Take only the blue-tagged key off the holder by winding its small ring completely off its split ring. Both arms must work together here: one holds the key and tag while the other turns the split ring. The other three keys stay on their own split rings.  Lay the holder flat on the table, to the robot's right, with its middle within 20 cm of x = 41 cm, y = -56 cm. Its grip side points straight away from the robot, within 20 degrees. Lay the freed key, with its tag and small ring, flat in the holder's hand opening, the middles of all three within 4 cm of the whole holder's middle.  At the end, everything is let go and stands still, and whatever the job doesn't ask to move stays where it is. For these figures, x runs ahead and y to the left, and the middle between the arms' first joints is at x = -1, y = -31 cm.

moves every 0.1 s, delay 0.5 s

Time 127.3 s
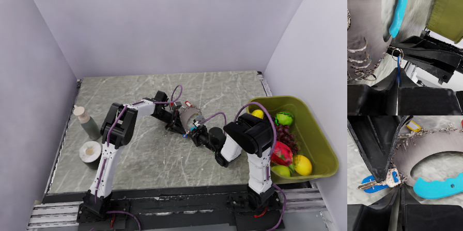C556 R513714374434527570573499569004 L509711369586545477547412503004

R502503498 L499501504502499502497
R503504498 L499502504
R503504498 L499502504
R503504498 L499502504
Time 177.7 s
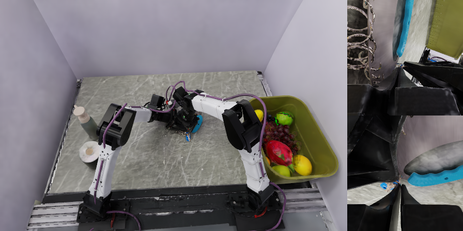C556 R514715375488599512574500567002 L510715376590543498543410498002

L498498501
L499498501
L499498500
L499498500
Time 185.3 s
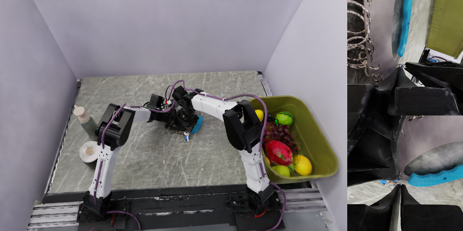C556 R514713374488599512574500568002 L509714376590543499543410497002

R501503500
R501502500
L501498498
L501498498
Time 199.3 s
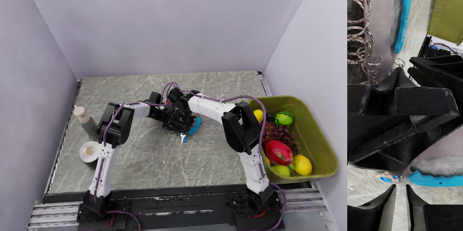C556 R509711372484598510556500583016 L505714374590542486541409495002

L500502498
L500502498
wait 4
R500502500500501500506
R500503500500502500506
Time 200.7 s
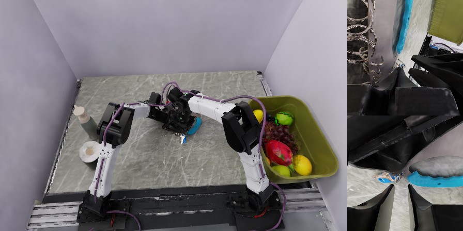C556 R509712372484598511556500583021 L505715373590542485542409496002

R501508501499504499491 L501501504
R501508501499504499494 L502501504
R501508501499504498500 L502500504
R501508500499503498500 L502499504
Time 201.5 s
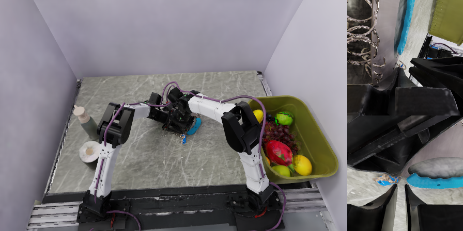C556 R508712373484598512559500581012 L505715373589542485542409496002

R499499501
hold
hold
hold
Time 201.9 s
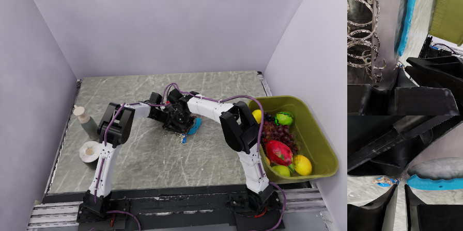C556 R509714372486598511561500579012 L505715374590542486542409495002

hold
hold
R500499500500500501505
R500499499500499501505
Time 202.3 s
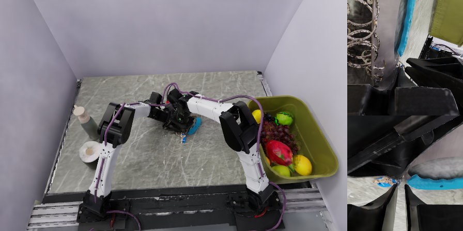C556 R509714373486598511561500579012 L505715374589543486542410495002

R499499500 L499498501
L498498502
R498499502 L497498503
R497498503 L497498502
R497498504 L496500502
R497499504 L495501502
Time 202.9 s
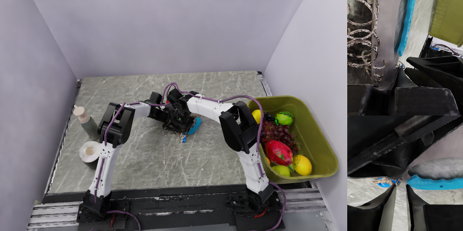C556 R509714373486598511561500579016 L505715374589543486542410495002

R499500502500500499496 L495501502
R500501501 L495501502
R501501501499500499494 L495501502
L495501502
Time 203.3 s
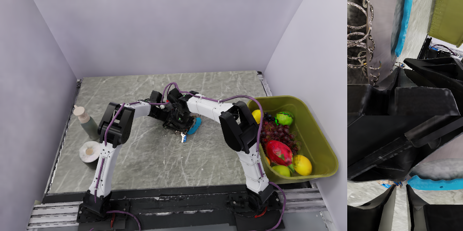C556 R508713374485598512561500579016 L506714375589543486543410496002

L495501502
L495502501
L496501501
L498500500
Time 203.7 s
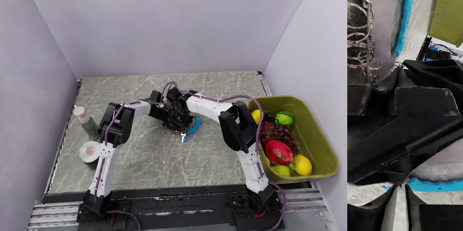C556 R507713374485598512561500579011 L505714375589543485543410496002

L499499500
L500499499
hold
hold
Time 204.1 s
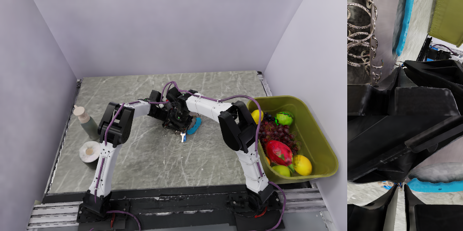C556 R507713374485598511561500579010 L504714376589543486543410496002

hold
hold
hold
hold
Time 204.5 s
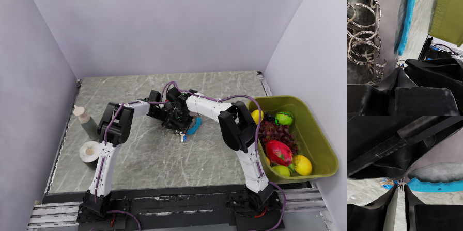C556 R507713374485598511561500579010 L504714376589543486543410495002

hold
R500500500500498500500
R500499500500496500500
R501499499500494500500
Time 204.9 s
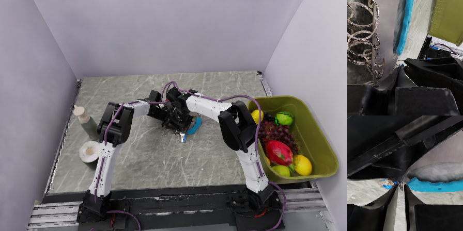C556 R507713374485598511561500579010 L504714376589542485542409495002

R501499499500493500500
R501499499500494500489
R501499499500496500489
R500499499500497500495
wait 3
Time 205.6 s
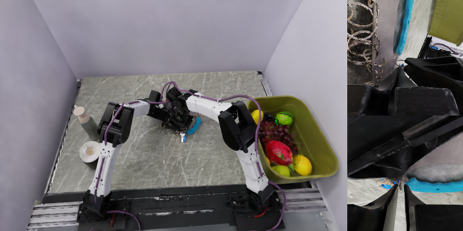C556 R508713375485598511557500582004 L504714376589542485542409495002

hold
hold
hold
hold
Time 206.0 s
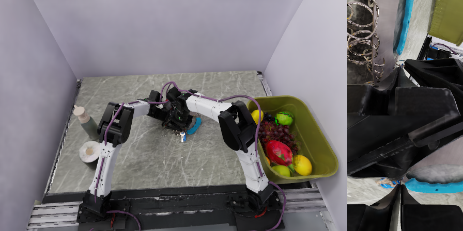C556 R508713375485598511556500583002 L504714376589542485542409495002

R501499499501502502498 L502500500
R503499500503503504498 L503500501500501500499
R504499499504505506498 L505501501
R505497500506506508498 L506500502500502500499
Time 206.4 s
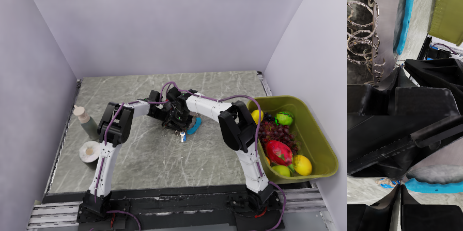C556 R507713375485598511555500583002 L504714376589542485542409495002

R507494503508506510498 L508497502
R509494503509505512498 L510497502
R510494503510504514498 L511497501501502500499
R510494503511503514498 L512497502501502500499
R509494504512502514498 L512497503
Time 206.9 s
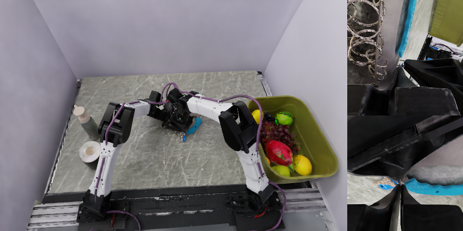C556 R508715374482597513556500583002 L504715376589542485542409496002

R508494505512502514498 L511497503501502501499
R509494505512501514498 L510497504
R509494505512500515498 L510497504
R509494505512500515498 L510498504501501501499
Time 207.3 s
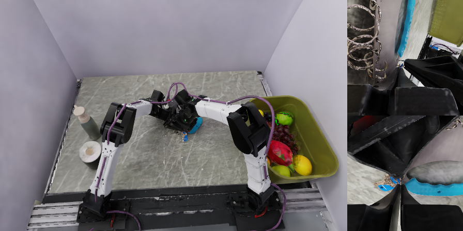C556 R511714375471593521558500581002 L507715377589542483542409495002

R508494505512500514498 L510498504
R507494505513500515498 L509498504500501501499
R506494504515500516498 L507498503
R504494504516500517498 L506498503
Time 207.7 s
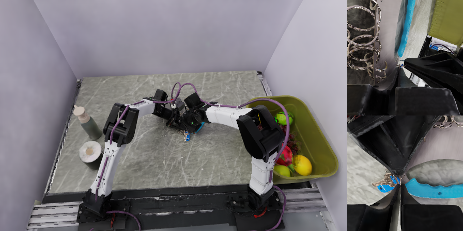C556 R514714375459587530560501580002 L510715377589542481542409494002

R504494504516500518498 L505498502500501501499
R503494504515500518498 L505498503
R504494504515500518498 L506498502
R502494503515501517498 L504498501
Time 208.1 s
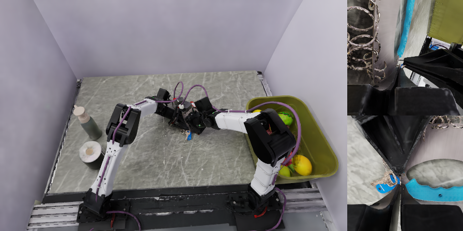C556 R517714376448577538560502580002 L513715378589542480541409493002

R501494502514501517498 L504498500
R500494502513502517498 L503499500
R499495503513501518498 L502499501
R499494503513501518498 L502499501
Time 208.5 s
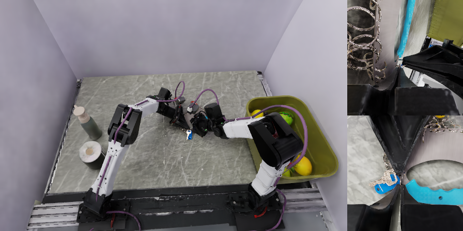C556 R518713376435560547559501581002 L514715379588542479541409493002

R499494502513501518498 L502499501
R499495500513501518498
R499495498513501518498
R499494497509500513498
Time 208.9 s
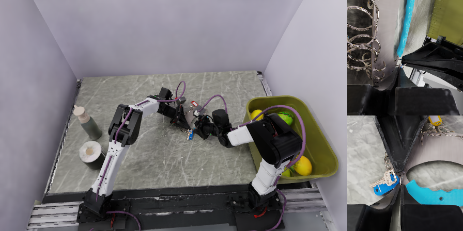C556 R519713376429546552559500581002 L514715379588542479541409493002

R500494496505500509498
R500495495501500505498 L500502499
R500496495500500504498 L500502499
R500496495500500504498
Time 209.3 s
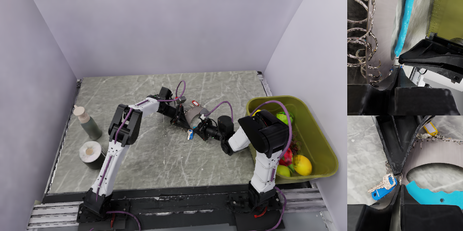C556 R519713378423528557559499580002 L515714379589542479541409492002

R500496495500500503498
R500496496500500503498
R499497498
R499497499
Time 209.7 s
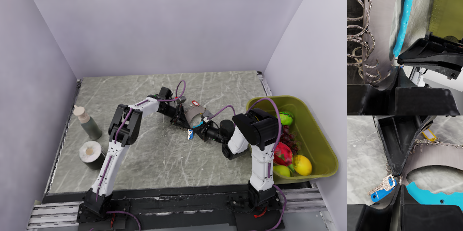C556 R519713378422522558559499580002 L515714379588542479541409493002

R499498500
hold
hold
hold
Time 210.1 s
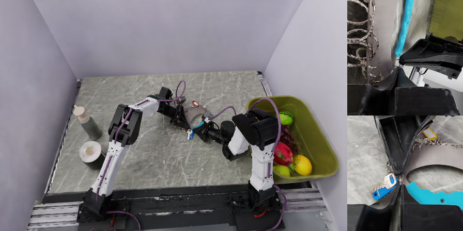C556 R519712377422521559560501580002 L514715379588542479542409493002

hold
hold
hold
L499501500
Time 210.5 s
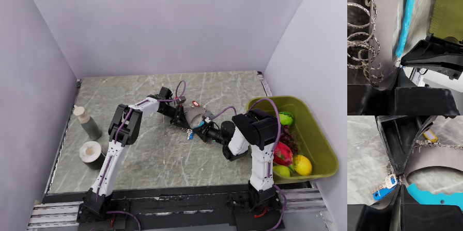C556 R519712377421520558560501580002 L514715379588543480542410493002

R500501500 L498502501
R500502500500500500514 L497502501
R500502500500500500508 L496503501
R500502500498500497506 L496503501
R498501499496499494500 L497501501
R498501500494499490500 L497500501
R498500501492499487500 L497500501
R498500504490499485500 L497500501
R498501503489499483500 L497500501
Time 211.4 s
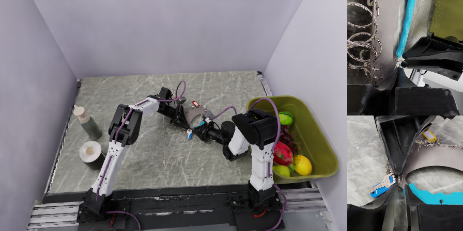C556 R519712377421520558560502580009 L514715379588543479542410493002

R498503501487499481500 L497500501
R500506498486500479500 L497500501
R501507496484500477500 L498500501
R503507495484499476500 L498500501
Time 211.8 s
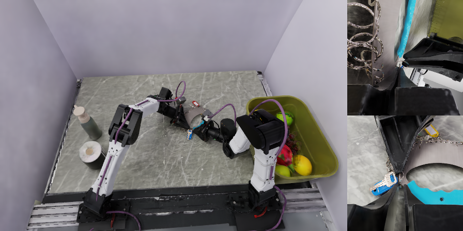C556 R519711377423531556559502581009 L514715379588543479542410493002

R505506495484499476500 L498500501
R506505493483499475500
R506504492483499475500
R506503491483498475500
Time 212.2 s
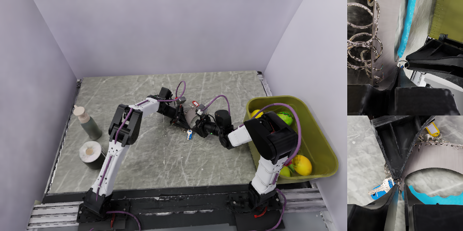C556 R518711379428546551559501581009 L514716379588543479542410492002

R507506489482498474500
R510512486481498473500
R511514484480498473500
R511511484481498474500
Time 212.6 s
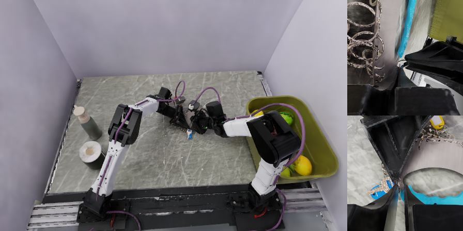C556 R517711380438565544558501581009 L514715380588543480542410492002

R511508485482498476500
R511505484484498476500
R512504484485497478500
R512503484485497478500
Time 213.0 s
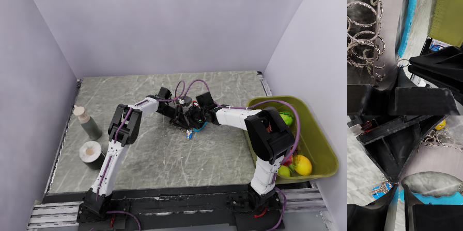C556 R515711382453582533557500582009 L513715380588543480542410493002

R512502485486497480500
R511501486488497482500
R511500485491497485500
R511499485493498489500
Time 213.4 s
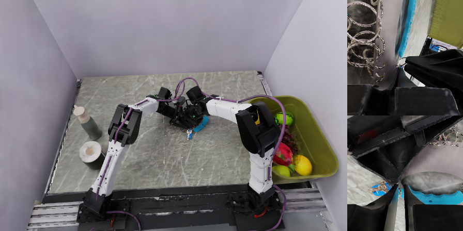C556 R515713382466591523557500582009 L513715380588543479542410493002

R510498487495498491500
R507497490497498493500
R505496493498498494500
R504496494498497495500
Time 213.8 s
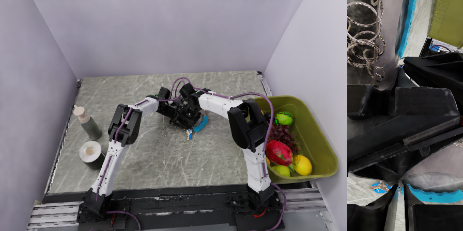C556 R515714381477596514556501583009 L513715380588543479542410493002

R503497494498498496500
R503499495498498497500
R503501496498499498500
R502501498
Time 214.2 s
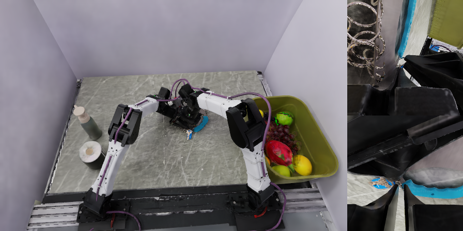C556 R517714379481597512556501583009 L513715380588543479542410493002

hold
hold
R499499502
R499499502
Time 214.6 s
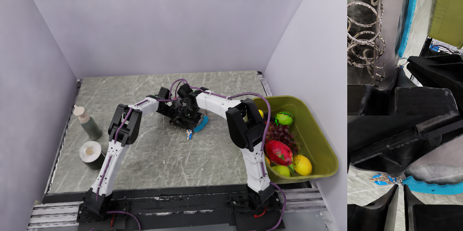C556 R518714378484598510555500584009 L513715380588543479542410493002

R499499501
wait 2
R500500501501499500500 L500500500501500501499
R499501501 L500500499501499502499
R499502501501497500500 L500499499502499504499
R498502501501497501500 L500499499502498505499
R496502500501496501500 L499499500502497506499
R496502499501496501500 L498499501502497507499
R495502498501497501500 L497499501503496507499
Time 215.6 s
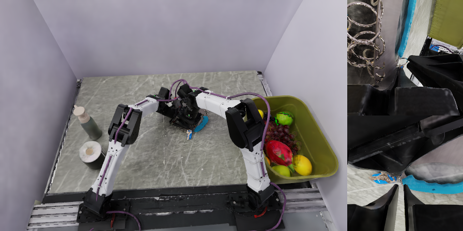C556 R518714378484598510554500584009 L513715380588543479542410493002

R494502497501497502500 L497499501503496507499
R495502497 L497499501503497507499
R496502498 L498498502503497506499
R497502497 L498497503503497505499
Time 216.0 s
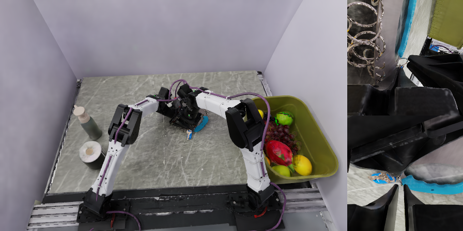C556 R518714378484598510552500585009 L513715380588543479542410493002

R498502497 L498497502503497505499
R498502497 L498497502502498503499
R498501497 L500496501
R497499498 L501496502
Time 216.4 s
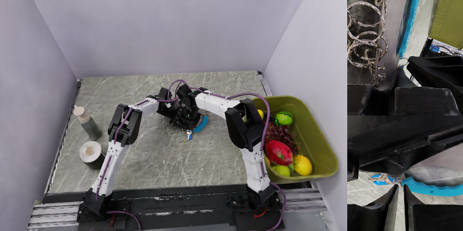C556 R517714378484598510551499586009 L513716379587545481545411493002

R497498499 L501496501
R498497500 L501496501
R499497500 L501496501
R500496501 L501496500
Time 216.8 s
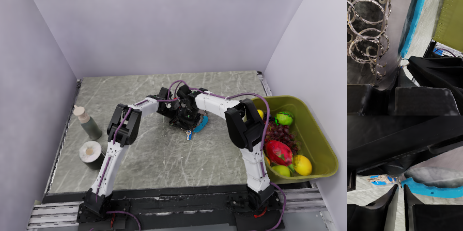C556 R517715378484598510550500586009 L513716379585549483549413494002

R500496501 L501496500
R500496501 L501497500
R500496501 L501497500
R500496501 L501497500
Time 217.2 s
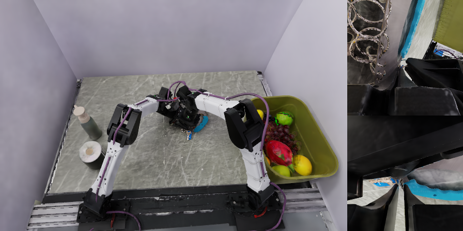C556 R517715377483598509550500587009 L513716379585550483549413493002

R501497501 L501497500
R501497500 L501497500
R501498500 L501498500
L501498500
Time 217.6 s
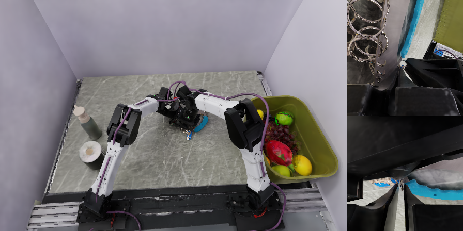C556 R516715377483598509550501587009 L513716379585550483549413493002

L501498500
R501502499 L500498500
R501502499 L500498500
R501502499 L500498499
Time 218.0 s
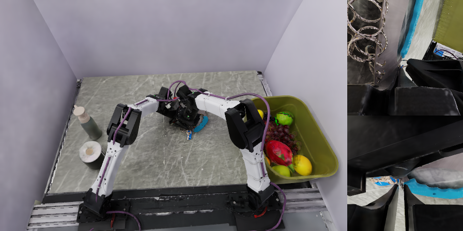C556 R516714378482598510550500587009 L513716379585550483549413493002

R501502500 L501498499
R501502499 L500498499
hold
hold
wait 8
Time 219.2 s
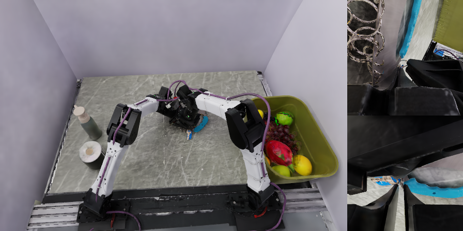C556 R516714377482598510550500587009 L513715379585549483549413492002

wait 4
R499502500
R499502500
R499502500
R499502500500500499491
R499502500500500499491
R499502500
R499502500
R499502500
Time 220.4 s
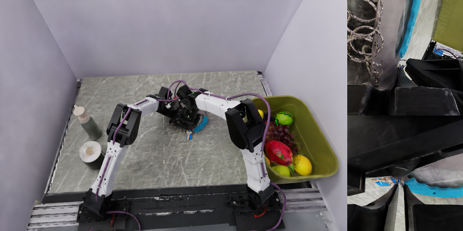C556 R516714377482598510550500587009 L513715379586549483548413492002

R499502500
R499502500
R500502501
hold
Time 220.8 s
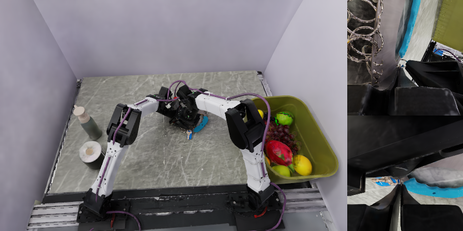C556 R516714377482598510550500587002 L513715379586549483548413492002

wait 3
R499500501 L499500500499500500499
R498500502500500501498 L499500499498499500499
R498499502 L498500498496498500499
R498498502501500502498 L497500498495498500499
R497497502 L497498500495497500499
